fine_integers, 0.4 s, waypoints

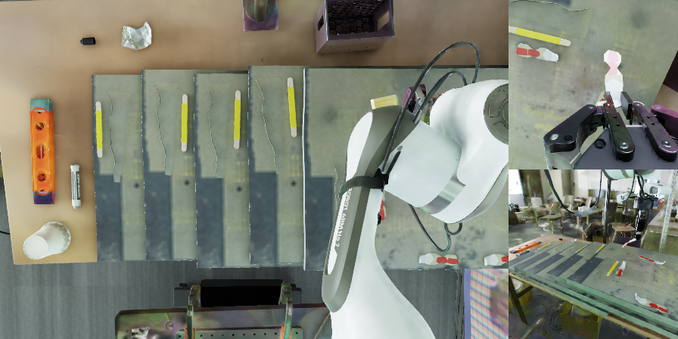R 646 -281 211, -1 0 -100, 97 24 -1, 18. Camera 614 9 1046, -6 -1 -100, 2 -100 1
64561,-28112,21141,-19345,-24685,156,1823

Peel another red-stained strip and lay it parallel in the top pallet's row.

64561,-28112,21141,-19305,-24757,88,0
